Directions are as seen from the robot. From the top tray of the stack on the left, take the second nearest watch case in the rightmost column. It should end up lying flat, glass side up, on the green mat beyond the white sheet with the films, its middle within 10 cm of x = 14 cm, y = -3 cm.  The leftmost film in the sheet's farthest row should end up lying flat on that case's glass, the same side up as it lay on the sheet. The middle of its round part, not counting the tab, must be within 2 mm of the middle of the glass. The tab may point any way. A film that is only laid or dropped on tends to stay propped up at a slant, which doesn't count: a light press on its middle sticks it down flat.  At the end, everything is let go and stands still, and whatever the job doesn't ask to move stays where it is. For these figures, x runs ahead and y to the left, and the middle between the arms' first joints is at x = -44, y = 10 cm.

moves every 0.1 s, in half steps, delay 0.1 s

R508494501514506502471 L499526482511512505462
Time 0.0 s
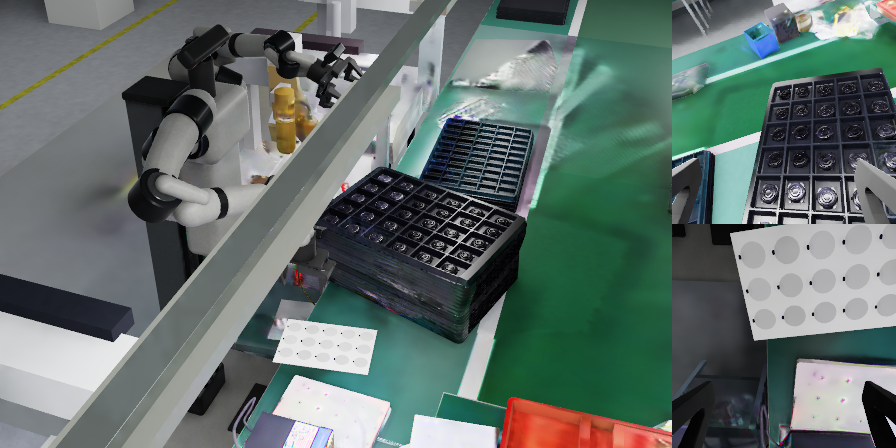C535 R482785596498600504595503469089e414698557 L516711694585538464452529417089e409704758

R517486505530512501471 L499550470520522508462
R515490495522510500483 L499540476516516509475
R506496496521512502500 L503536477515514506495e518446499
R511492509533512503500e493482501 L504550469520522508500e529428497
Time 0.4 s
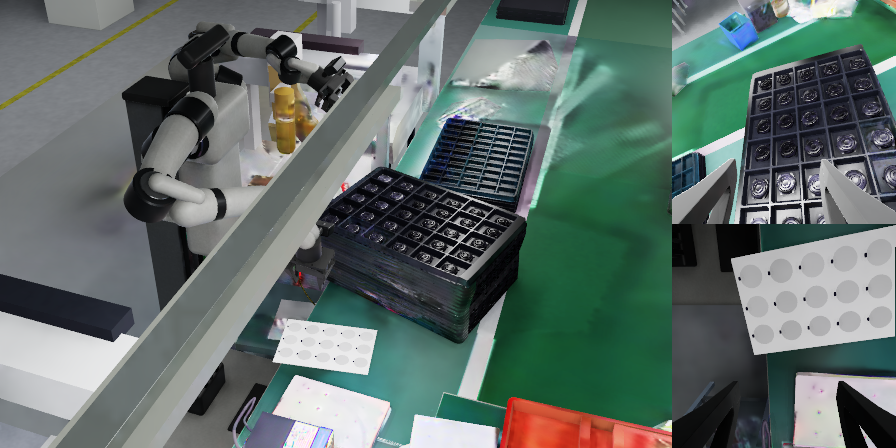C535 R484783597497598521593510464059e413697557 L516719689579545459442535427049e412699758

R517490496520510499500e498478504 L500544478516516509500
R516486492518512499500 L497542475516518509500
R522480505530512499500 L500550468520522508500
R519488495520510499500 L500542474516518509500
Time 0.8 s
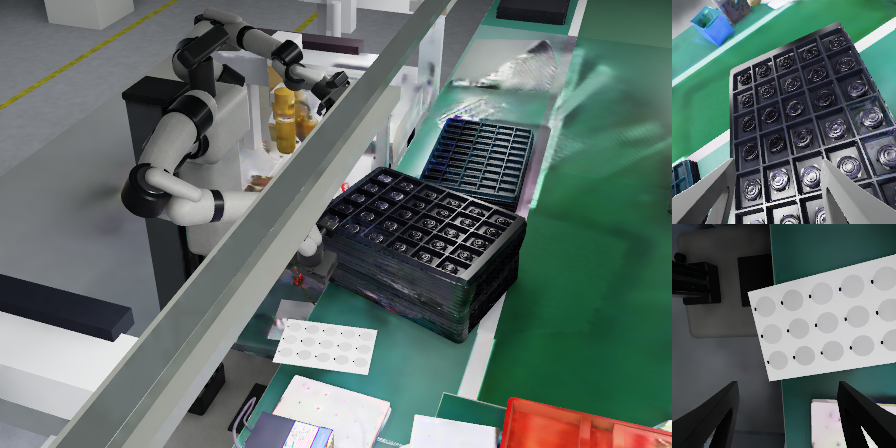C535 R488780598500592539590517460059e412696557 L515727682569555454429540442049e418688757

R510494496521510502500 L501544477518516509500
R513486512533512503500 L502552468522522509500
R513490501523510501500 L501542477517518507500
R510490496521510502500 L500542478517518507500
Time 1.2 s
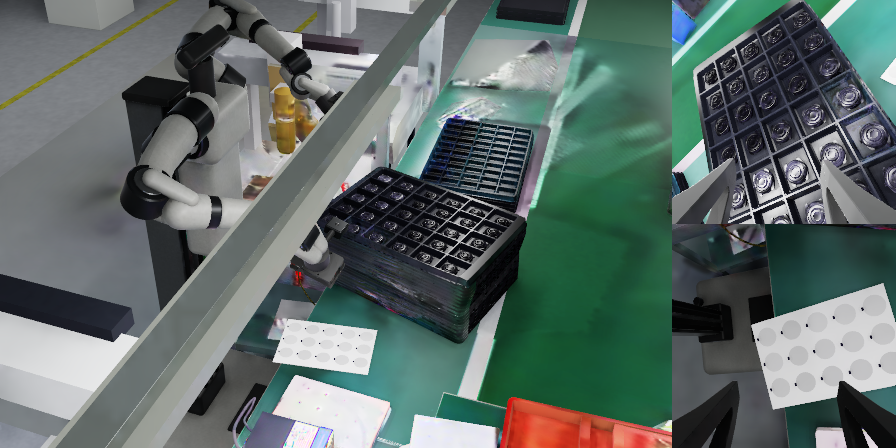C535 R491779596504586552586524455059e411696556 L515736676559565453420541456049e429677755

R516484509532512502500 L501554470522522509500
R515490500522510500500 L499542476517518507500e567472484
R513490501523508501500 L500540474517518507500e569482485
R517484507533512503500 L498558473521520513500
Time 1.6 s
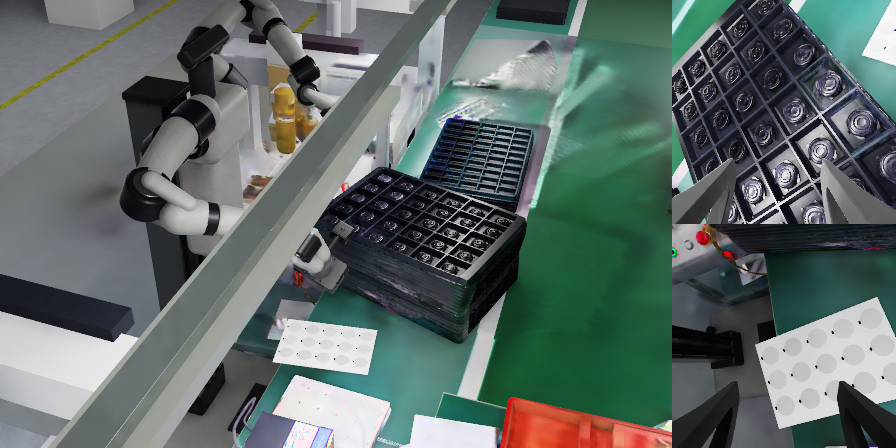C535 R493776598506575566583533455059e411698556 L516742671552571453415544471049e441670750

R515490500523510501500 L491552479517516511500
R513488505523508501500 L500542478517516507500
R518480509532510500500 L505548472523522507500
R525480502537514500500 L502558464528530511500
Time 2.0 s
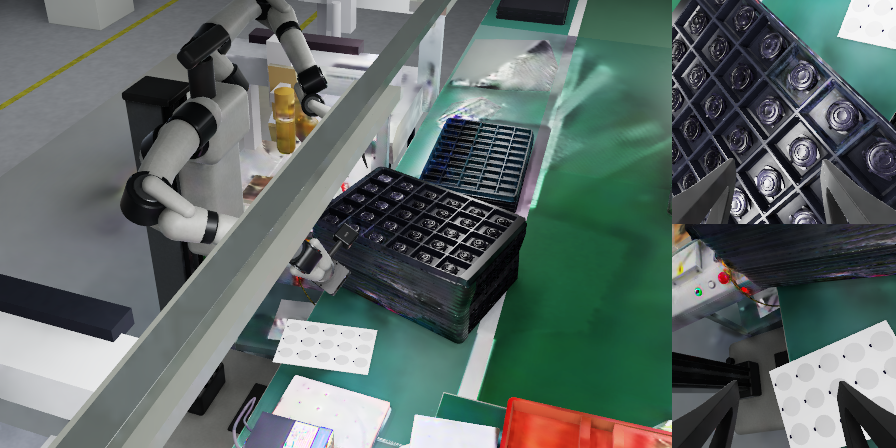C535 R496774597512562578578542454059e411700556 L514754666540582458408539489049e454667745

R524482505539514501500 L498556469527530513500
R524482510540514501500 L501546477526528511500
R525480508539514501500 L502540479526528511500
R523478507539514501500 L500536483528528511500
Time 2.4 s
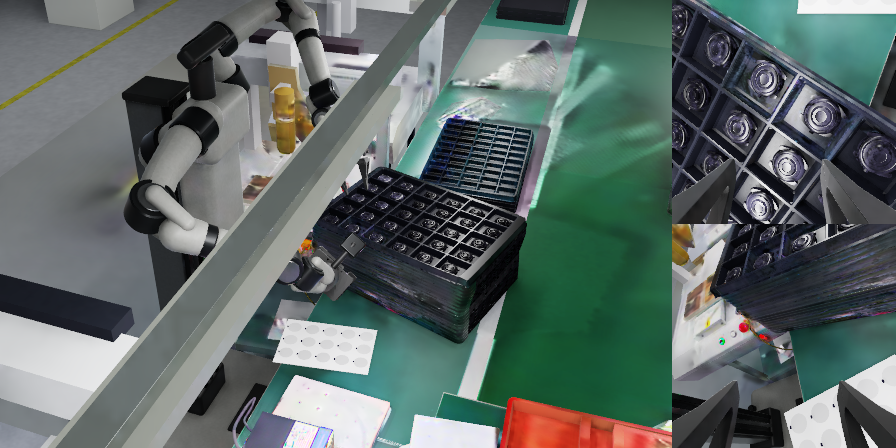C535 R501771597521540589573555459059e412705555 L513763661523591467405529514049e468665735

R523478507539514501500 L503532486526530511500e547504459
R526478506539516501500 L502528490526530511500e539504462
R526478504539516499500 L503528497526526511500
R516486504524508499500 L503516499516516504500
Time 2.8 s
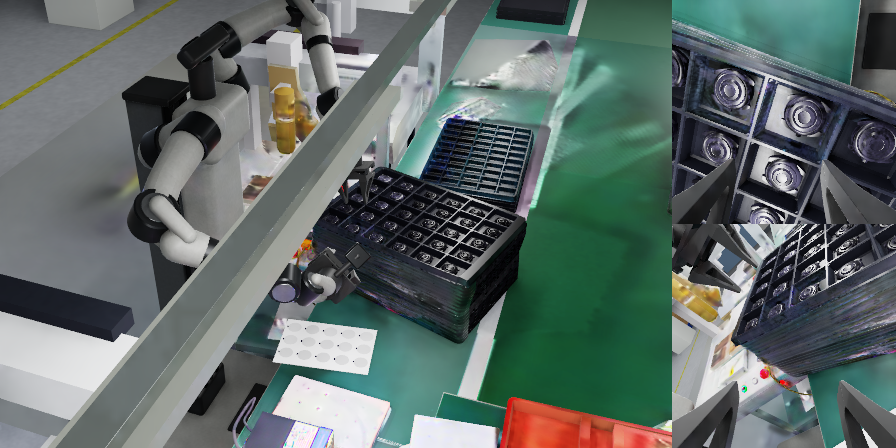C535 R505767598531516594568565466059e413709555 L513770659510598481409516537049e476665727

R514488503520506499500 L505508498514516503500
R516482502524508499500 L504508500515518506500
R516484502524510499500 L505510498515518506500
R509492504515506500500 L503506497507510503500
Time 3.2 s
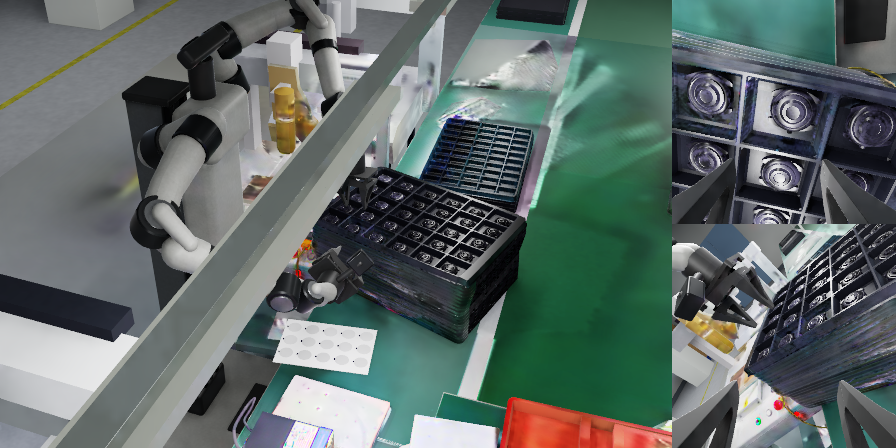C535 R508765598536504593565570472059e414713555 L513772659504599490413508548049e479665722

R509490504513504499500 L503504497508508501500
R513488501514504497500 L504504500510510502500
R513488501516506498500 L504504500509512504500
R513488501516506498500 L505504498509512504500
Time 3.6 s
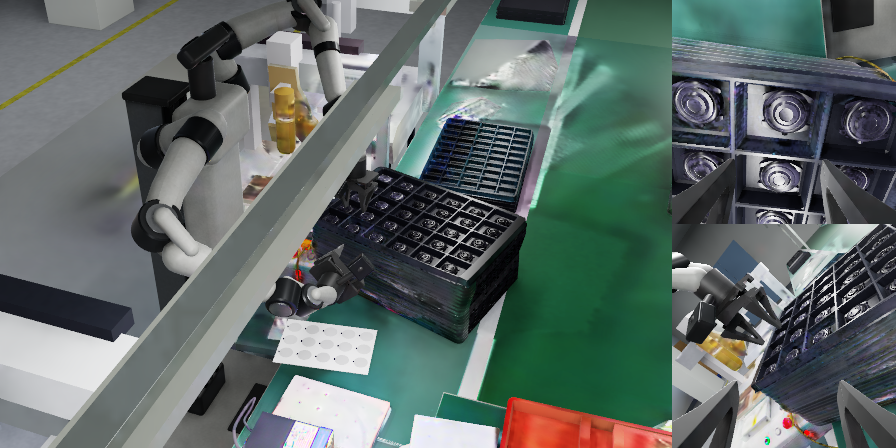C535 R509764598539496592564573476059e414715555 L513773659501600495416503554049e481665719

R513488501516506498500 L505502498509512504500
R508490501512504498500 L503502497506508500500
R506492502507502499500 L505500498
R504492502 L506498500
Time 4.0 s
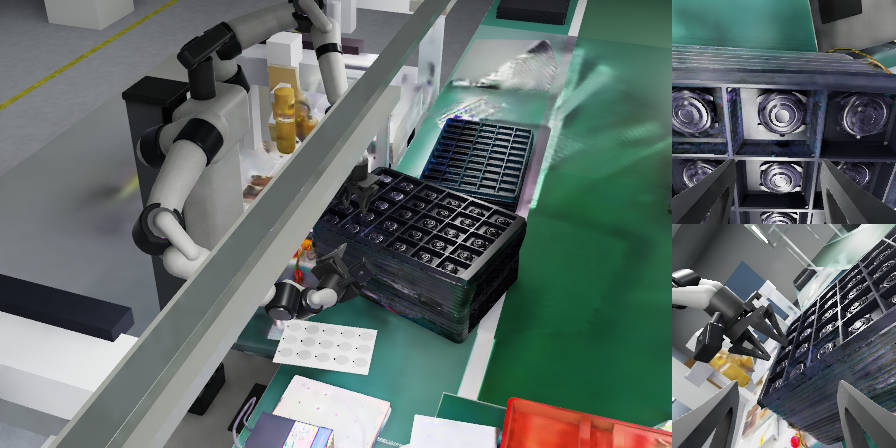C535 R510763598542491590563574478059e414716555 L512773659498600500419499558049e481665717

R504494502 L506498500
R504494502 L506498500
R502494501 L506500500
R502494501 L504500502
hold
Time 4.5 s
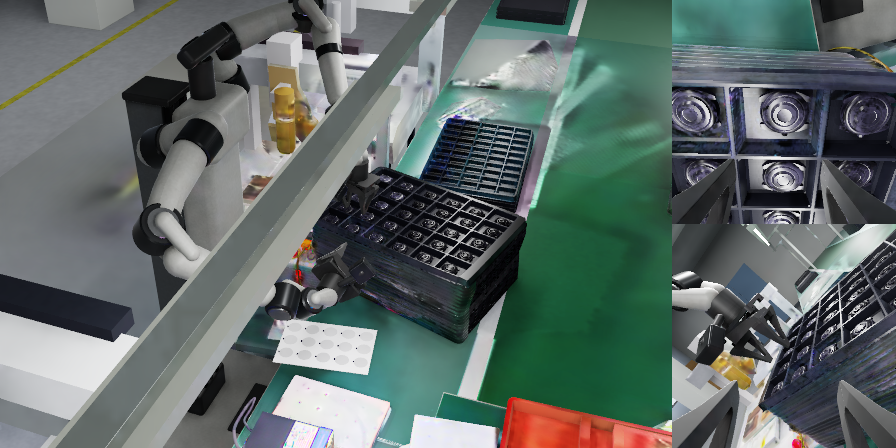C535 R510762598542489590564574479059e414717555 L513773659499600500419499558049e482665716

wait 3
L493522495
L491538490
L489542491
L491538496
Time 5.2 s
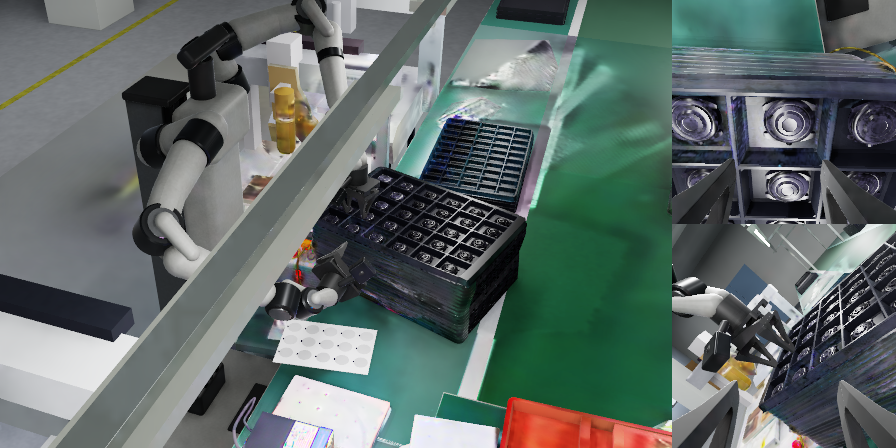C535 R511762598542489590564574479059e414717555 L512778657500600500419500559049e484666714

L496530498
L497526501499496502500
L497522501
L499516502
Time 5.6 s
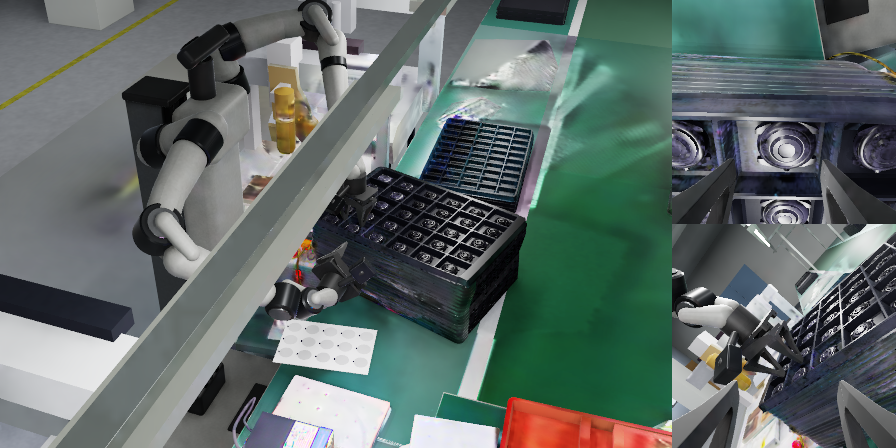C535 R511762598542489590564574479059e414717555 L512782657500600499419500558049e487670713

L498516499
L497518501
L499518502
L499516502
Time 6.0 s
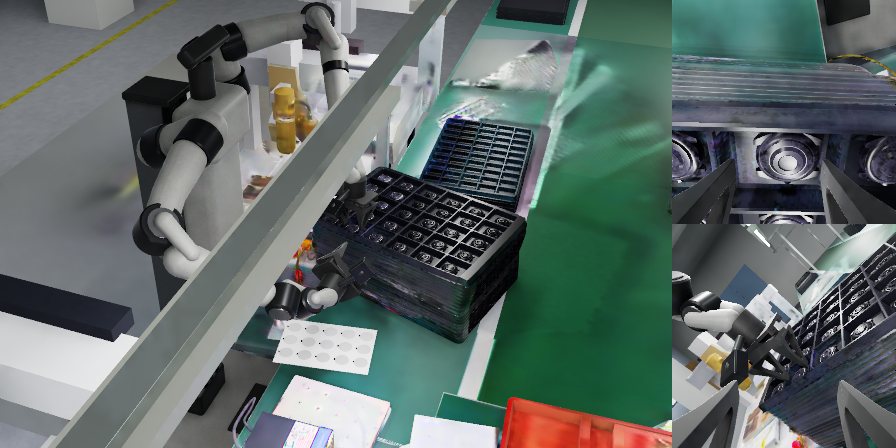C535 R511762598542489590564574479059e414717555 L512785657499600499419500558049e488671712

L499510502
L499506502
hold
hold
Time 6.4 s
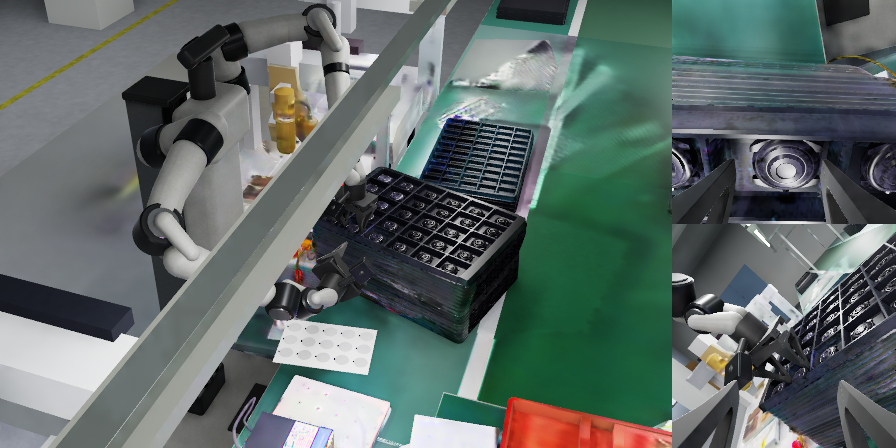C535 R511762598542489590564574479059e414717555 L512786657499600499419500558049e489672712

hold
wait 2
L500502500500500500495
L500500500500500500495
L498500499500500500491
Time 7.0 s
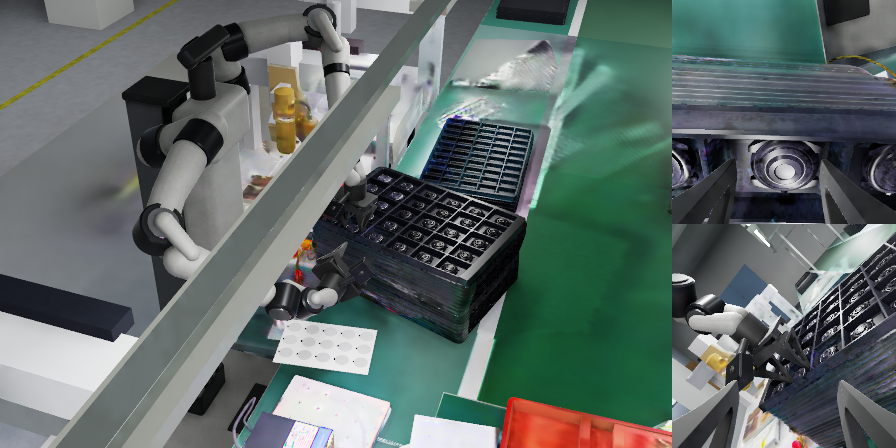C535 R511762598542489590564574479059e414717555 L512786657499600499418500558045e489672712

L500500500500500500491
L500500500500500500491
L498500499500500500491
L498500499500500500495
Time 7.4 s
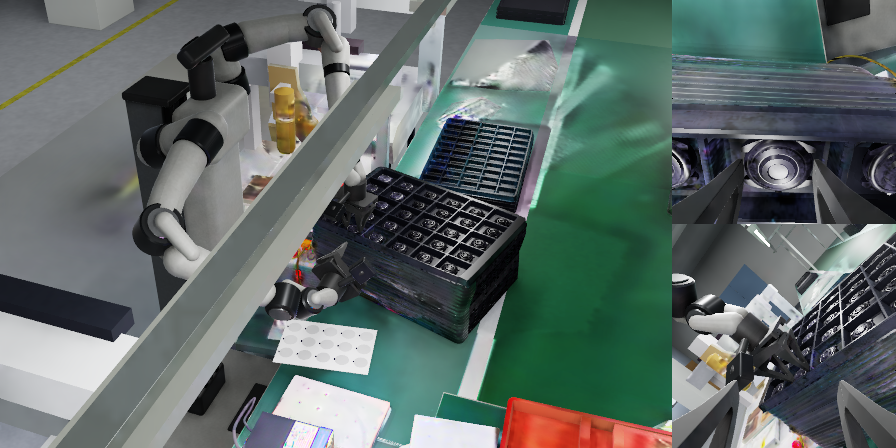C535 R511762598542489590564574479059e414717555 L512786657499600500418500558040e489672712

L498500499500500500495
L500482500500500500495
L500462500500500500506
L501448498487498501500
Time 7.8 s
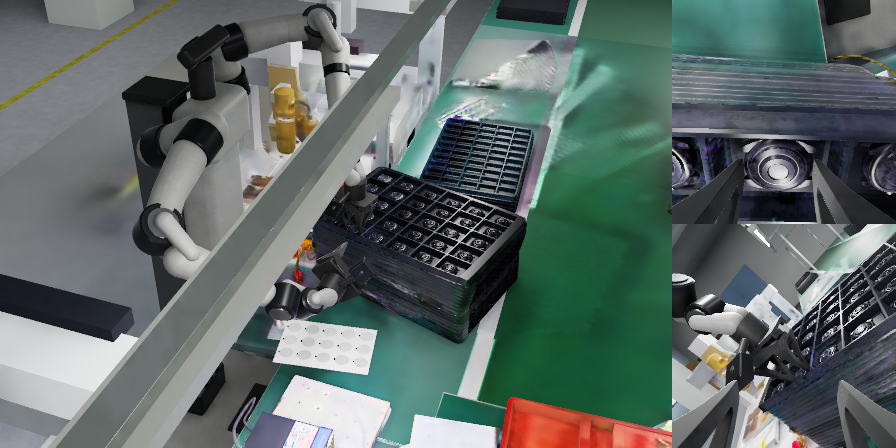C535 R511762598542489590564574479059e414717555 L512785657500600500418500558040e488672713

L502442496472496504500
L503444493461494506500
L505444487459492505500
L504450474457492504500
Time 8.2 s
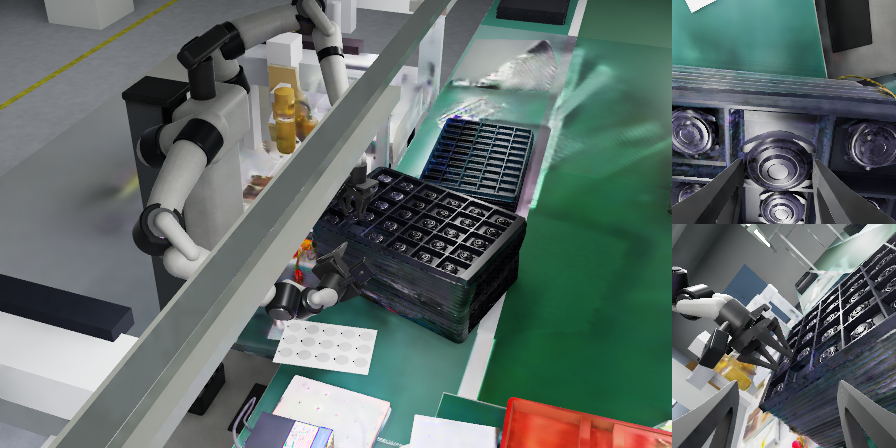C535 R511762598542489590564574479059e414717555 L511775657496598479416508554040e481668724

L506452459457494504500
L505462450457494504500
L502474451458494507500
L501482449458494507500
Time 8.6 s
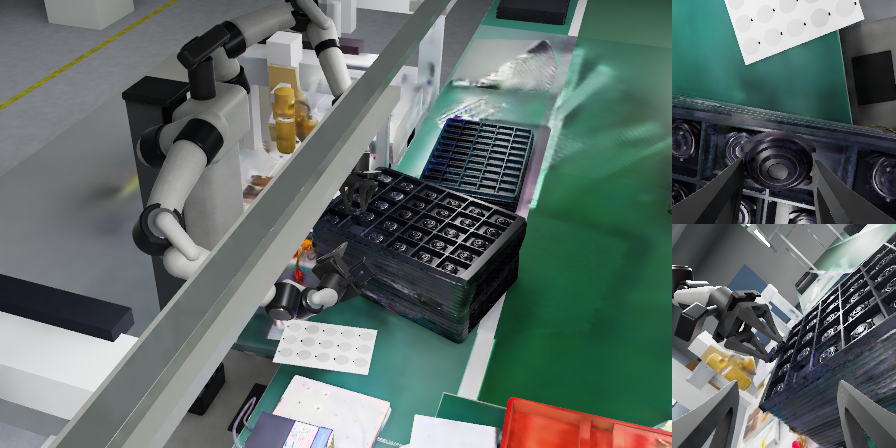C535 R511762598542489590564574479059e414717555 L512768648495587451414521547040e478671731

L504482448457494506500
R504498517507504499500 L508482449458494507500
R510494534515506500500 L507484451458492507500
R510494545519506501500 L505482450458492507500
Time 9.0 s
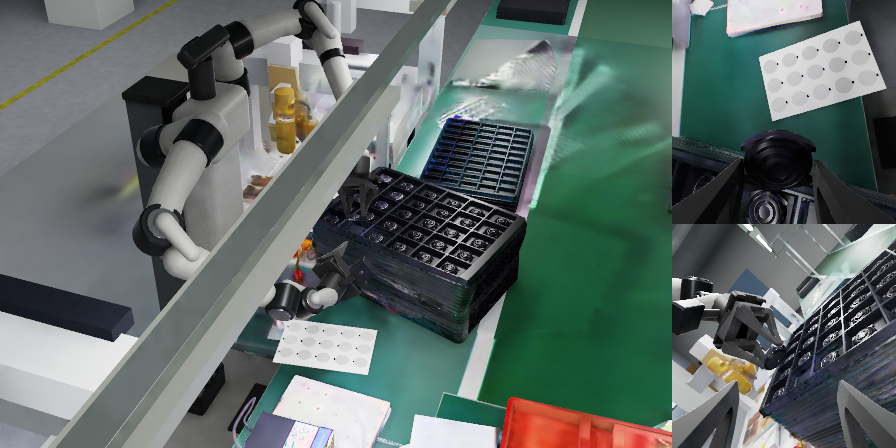C535 R512760600544484588565574482059e414718556 L512764637494569428412530536040e482677733

R508498544518508503500 L504484452458494507500
R507498535518508503500 L505484457458494507500
R507500531517508505500 L502486462459496505500
R504504521509504504500 L499492476475498503500
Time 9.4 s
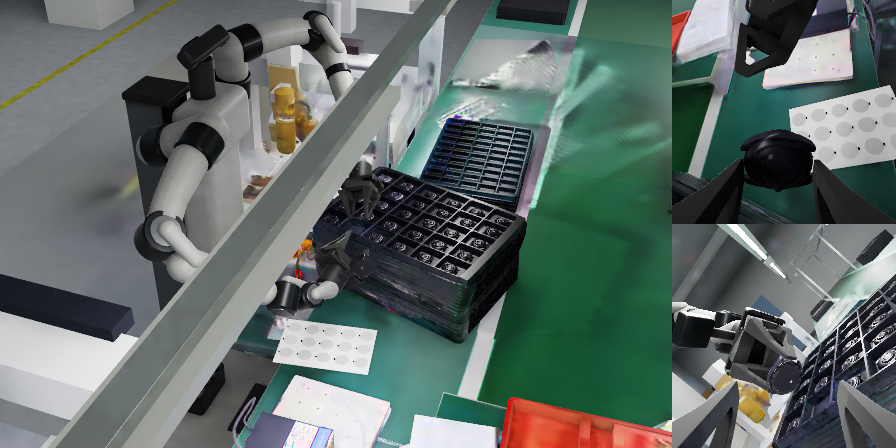C535 R514759608548473583563576489059e415722556 L513762629495546411409534522040e487685733

R501502518510504502500 L501494481475498503500
R505500515512506503500 L503486477469498502500
R501502518512506503500 L504490480475496503500
R501504518510504502500 L497496486477498504500
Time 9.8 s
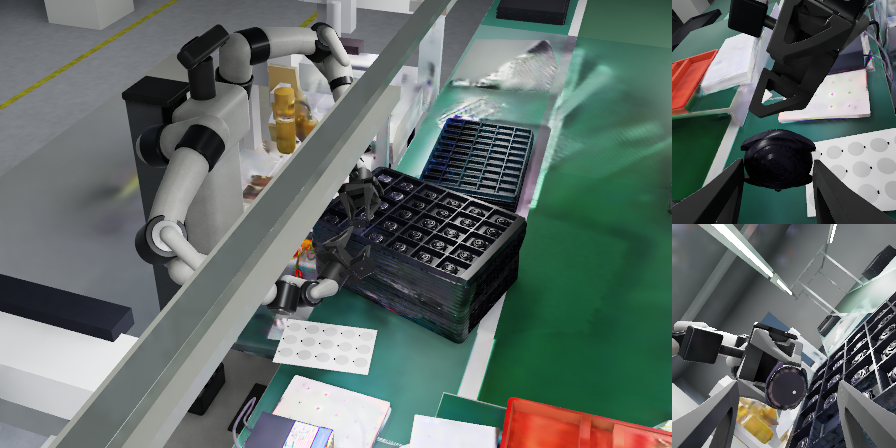C535 R514758611551466579563577493059e415725557 L514762626497531405407535514040e490693732

R502504512510504502500 L502488484473498502500
R502504512509506504500 L503490486475496503500
R500504511507504503500 L497496490481498503500
R500504511509504504500 L500490489478498502500
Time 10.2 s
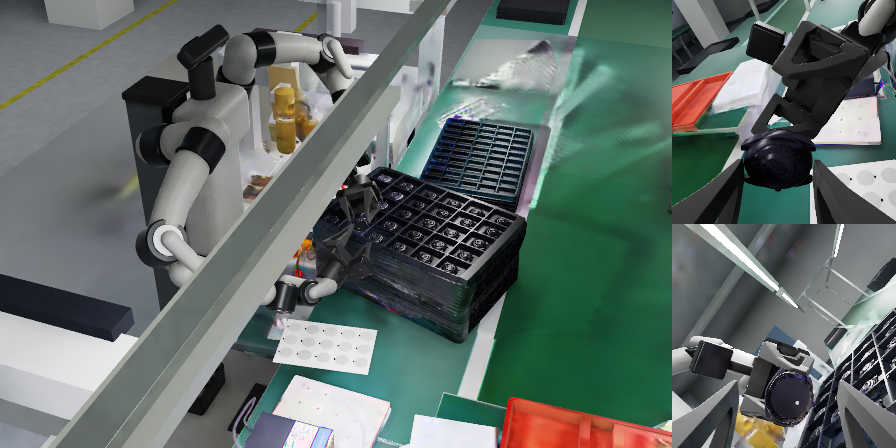C535 R515758612553462576563578496059e414727558 L513761624498516401406535507040e493700731

R503502510512506503500 L505488487473498502500
R501502513512504503500 L501492487472498504500
R500504511507502503500 L499496493484498502500
R500504504 L500494496494500500500
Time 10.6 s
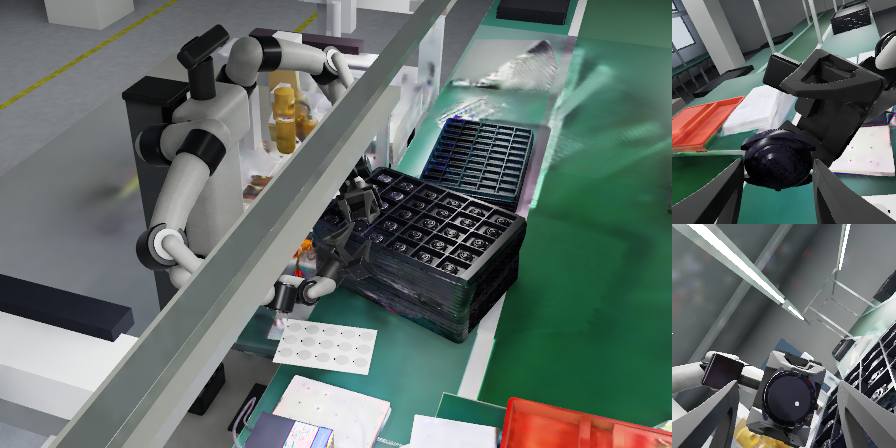C535 R515758614555457571562578500059e414729558 L514760622500502400406533500040e494706730

R499504502 L501492498
R498504504 L503490499
R498504504 L503490499
R499504502 L503490499
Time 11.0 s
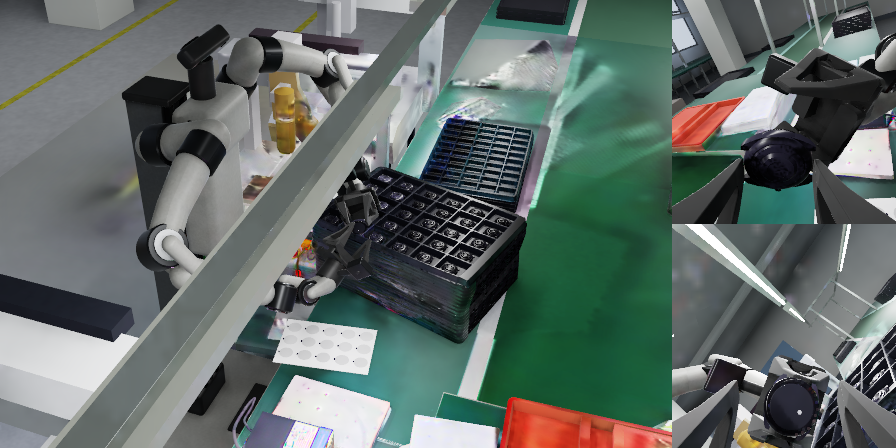C535 R515758614555457571562578500059e414729558 L514760622500501400406533500040e494707729

L503492499
L503496499
hold
hold
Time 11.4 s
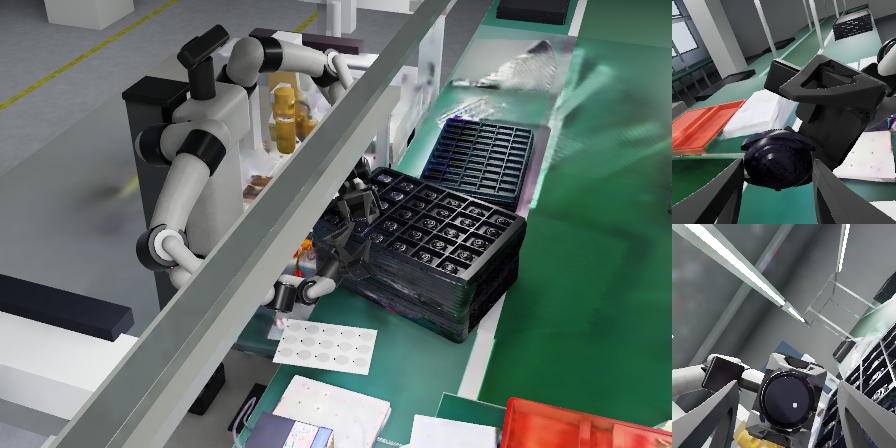C535 R515758614556457571562579500059e414729558 L514760622500501400406534500040e494707729

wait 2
R501500513
R502498522
R499496528
R499496523
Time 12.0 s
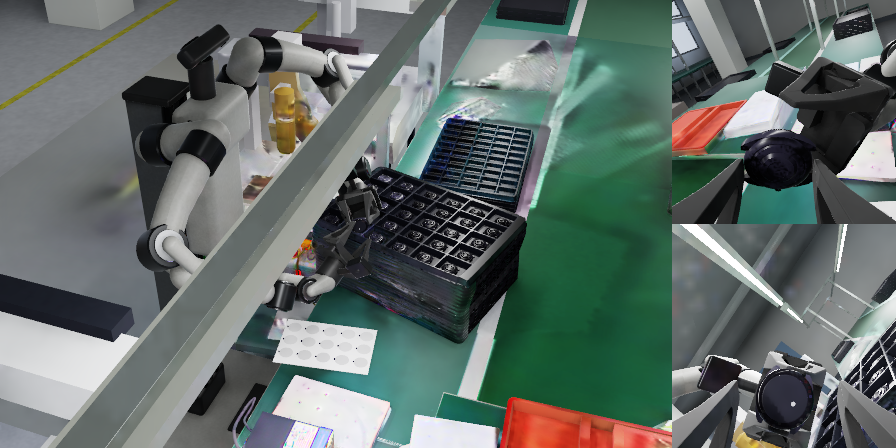C535 R515758617556457570561579500059e414730559 L514759622500501400406534500040e494707729

R499498513
R499498513
R501498513
R500498517
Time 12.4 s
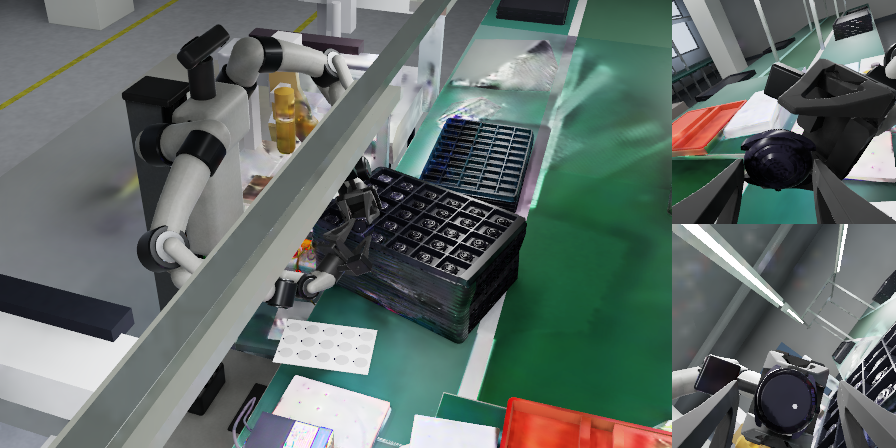C535 R515758619557457570561579499059e414731559 L514759622500501400406534500040e494707729

R498498514
R498498514
R498500514
R500498511
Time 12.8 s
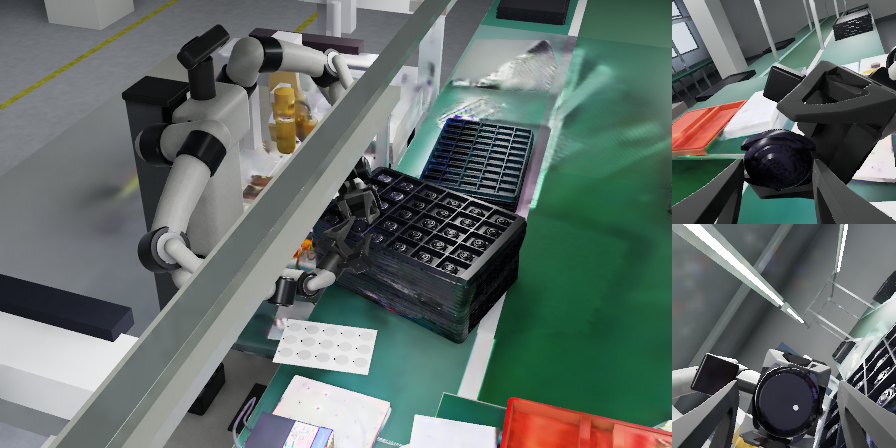C535 R515758621557457570561579499059e415731559 L514759622500501400406534500040e494707729

R500500506
R498498504
R498498504
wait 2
R499498502498498499495
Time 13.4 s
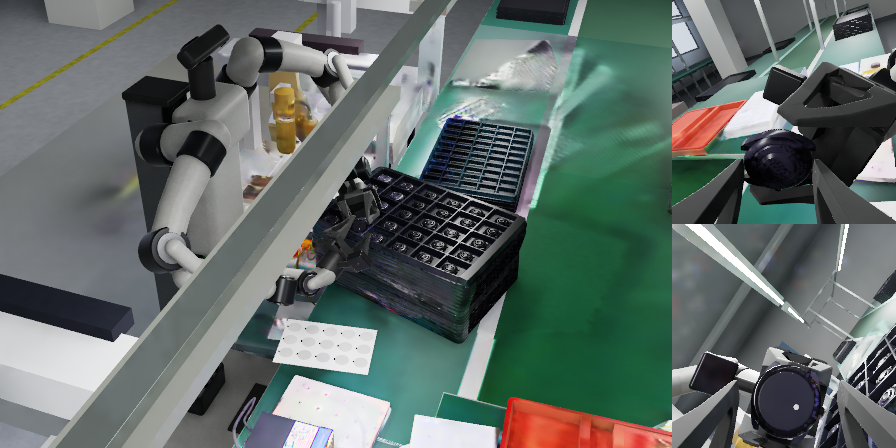C535 R515758621556457571561579500059e415732559 L514759622500501400406534500040e494707729

R499498502500500500495
R500498500500500500490
R500500500500500500490
R501502498500500500490
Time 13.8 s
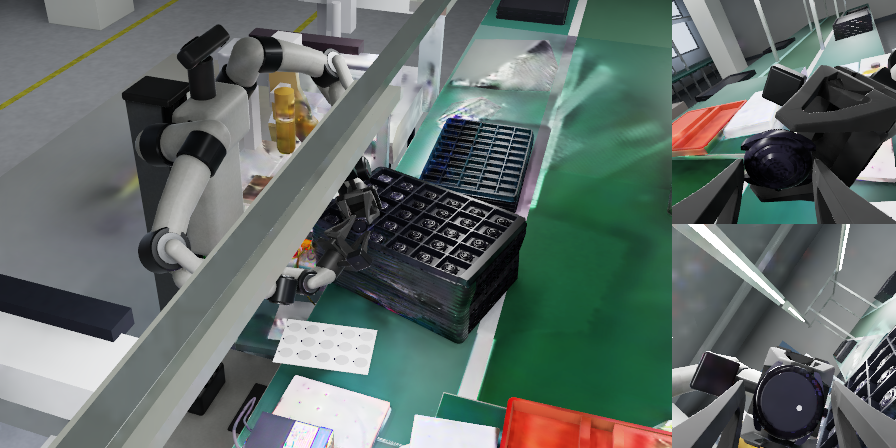C535 R515758622556457571561579500046e415732559 L514759622500501400406534500040e494707729

R501502498500500500490
R500500500500500500490
R500498500500500500490
R500500500500500500490
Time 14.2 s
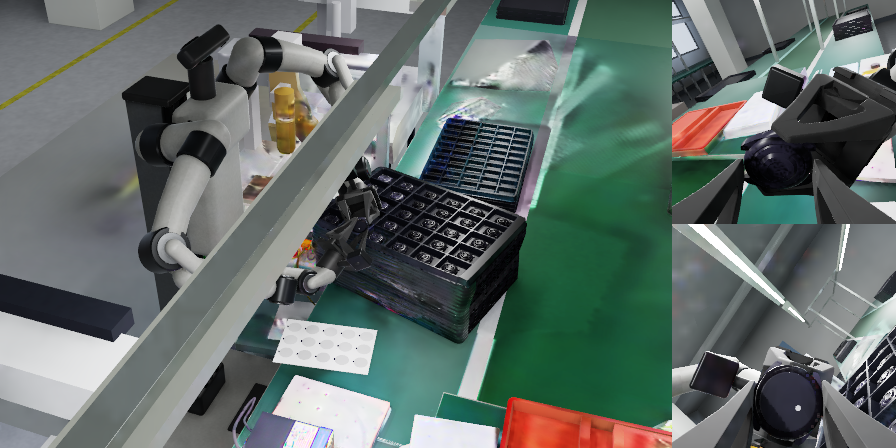C535 R515758622556457571561579500038e415732559 L514759622500500400406534500040e494707729

R501500498500500500495
R500500500500500500495
R500500500500500500495
R500500500500500500505
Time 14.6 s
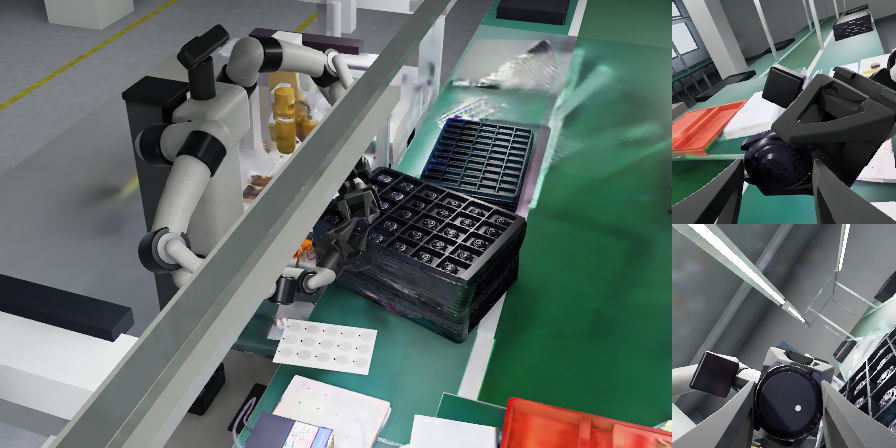C535 R515758622556457571561579500038e415732559 L514759622500500400406534500040e494707729

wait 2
L500500500500500500521
L500500500500500500521
L500500500500500500514
hold
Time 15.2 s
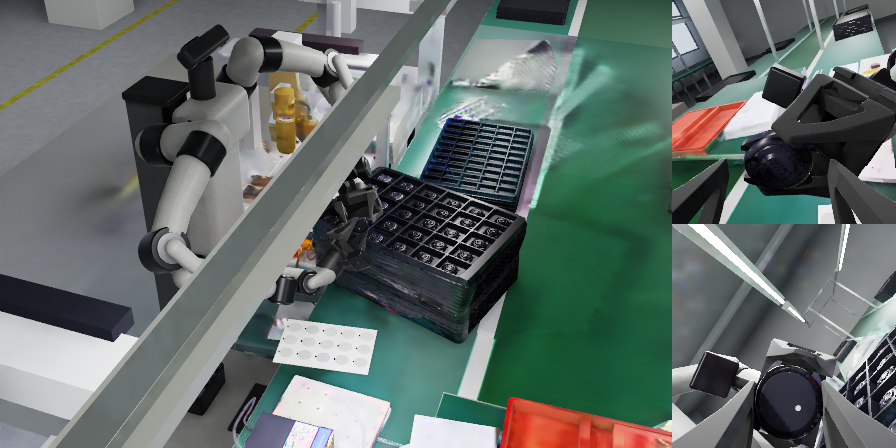C535 R515758622556457571561579500038e415732559 L514759622500500400406534500059e494707729

hold
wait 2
R500500478493500501500 L500498515
R501500455488502502500 L499496530
R501518438476504505500 L498494538
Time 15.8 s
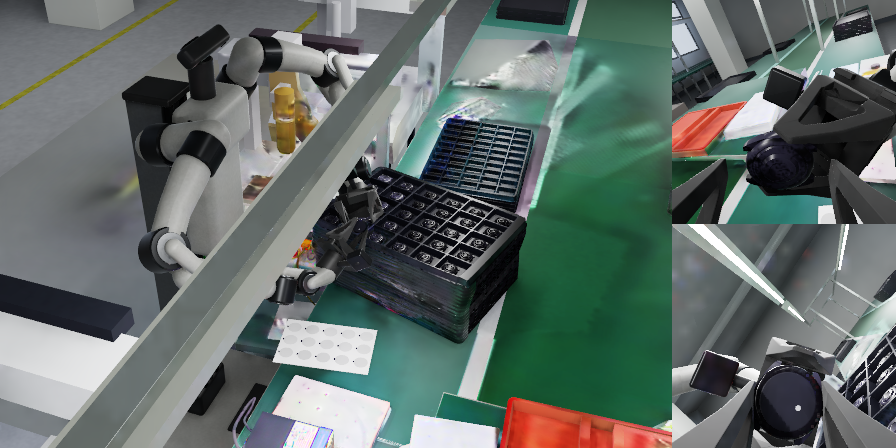C535 R515758619556459572560580498038e414730559 L515758623501500400406534499059e494707730

R505534429467508506500 L498496538
R501530449474506505500 L491500527
R502546468475506507500 L493500523
R505562478471506508500 L491498522e487500523
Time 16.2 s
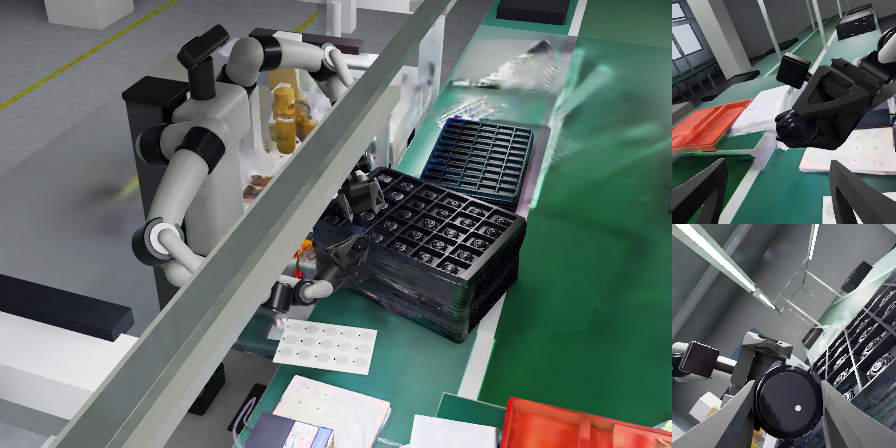C535 R515765610560474575557580481038e413725557 L516757629501500400406535499059e492704734

R504558480474506507500 L492500520e487502523
R505556483474506505500 L498502521
R506564485472506504500 L494506521
R506560485476506505500 L493502517
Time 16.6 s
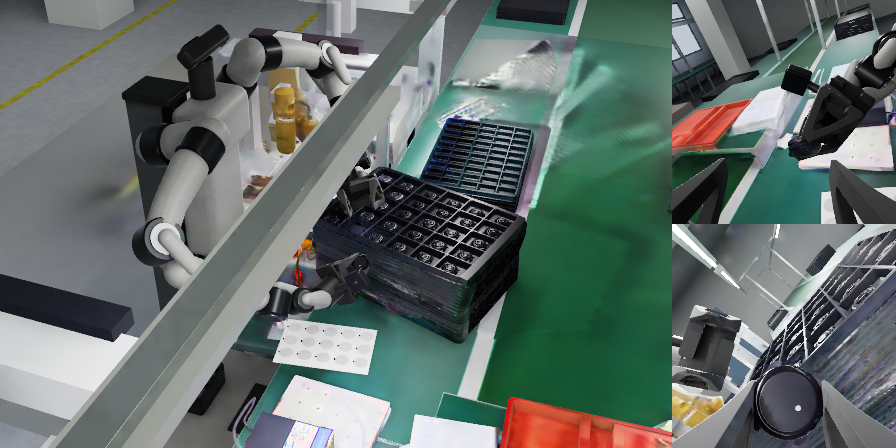C535 R516777605564493576553576463038e413726557 L516757633501500400406535499059e490704736

R505560487476506505500 L492500514
R507566488472506506500 L492498514
R505558489476506505500 L493500512
R505558489474506505500 L493502512
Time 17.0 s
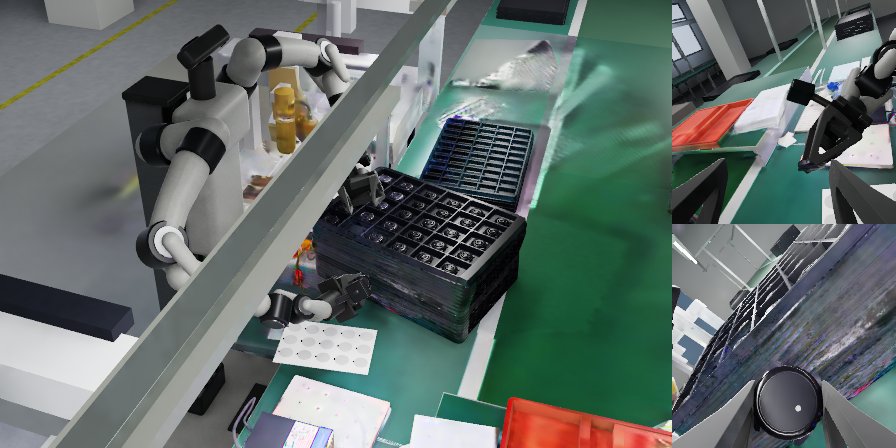C535 R517789602567509574549570448038e415728558 L516756635501500400406535499059e489703737

R506568485467508506500 L492502514
R502550490479506504500 L493504512
R502542494479506504500 L493504508
R505550489467508506500 L492504503
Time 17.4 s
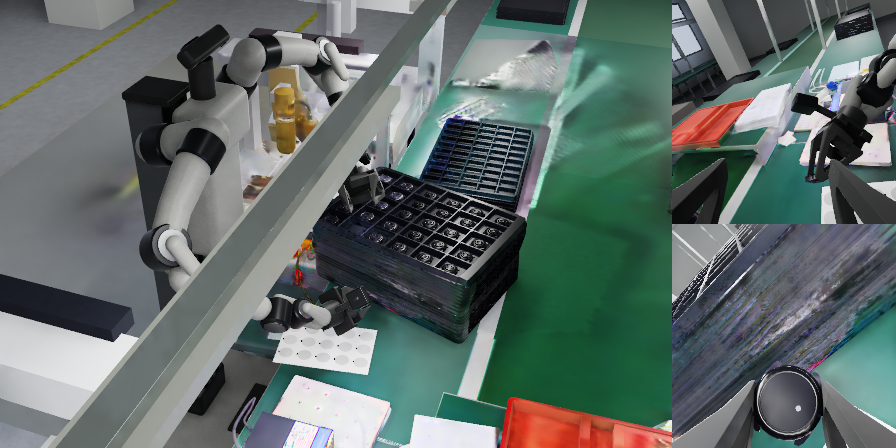C535 R518798600569522569544562436038e416730559 L516756636501500400406535499059e488702738

R503554488462508508500 L492504503
R505544489463508506500 L492504503
R509534489463508506500 L492504503
R505532493464506509500 L495502502
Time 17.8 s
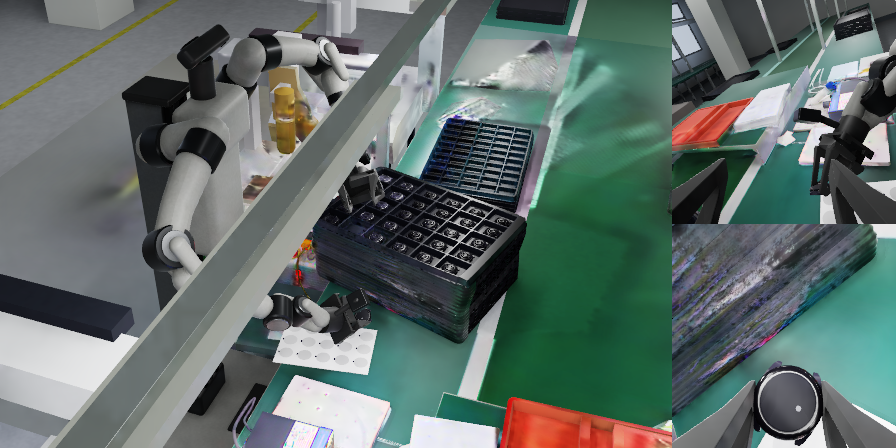C535 R518810597572545554535543417038e417731559 L515756636501500400406535499059e488702738

R502518501478502506500 L496500500
R506510502479504504500 Le494506509
R503516497472506504500 Le494508509
R500514504477502504500 L504504502
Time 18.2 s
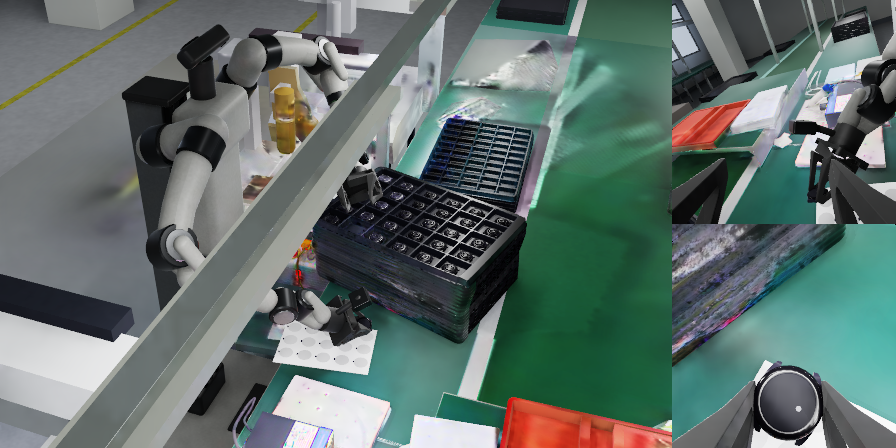C535 R518814595571557541530528409038e419730560 L514756636500499400406534500059e488702739

R502510505479502504500 L504504502
R503508497478504506500
R504506502479504504500
R503504503484502502500
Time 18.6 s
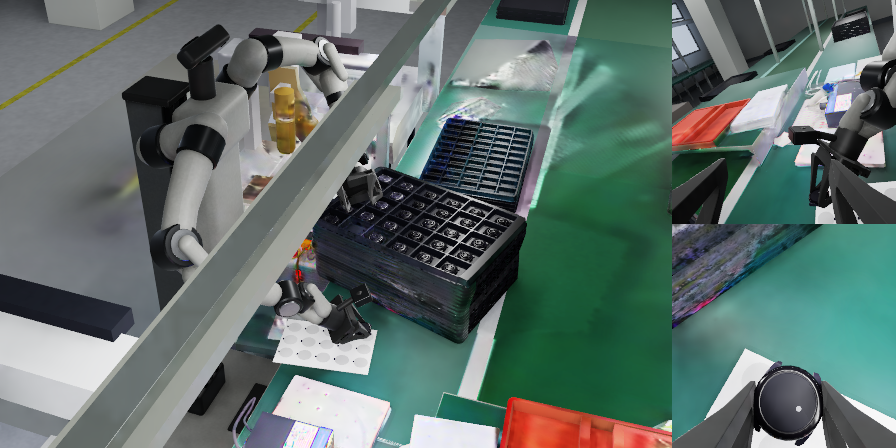C535 R518817595570565530527515405038e421731560 L514756637500500400406534500059e488703739

R501506503481502503500
R502508501474504505500
R503506503476504505500
R503500508488502502500
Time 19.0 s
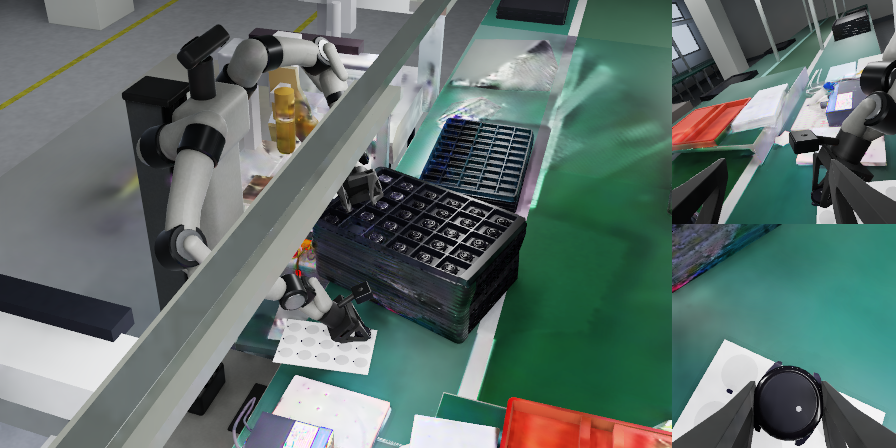C535 R518819594568571518524502403038e423731561 L515756637500500400406535500059e488703739

R503496503
hold
hold
R528506494
R558512489
